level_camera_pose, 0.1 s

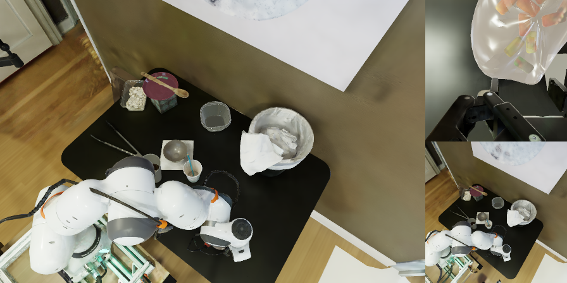R 115 1270 169, 0 100 1, 52 -1 85, 61. Camera 1291, 2 88 47, 100 -2 0
R529818292500600501552499585061

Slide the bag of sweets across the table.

R526820291500600500552500585061
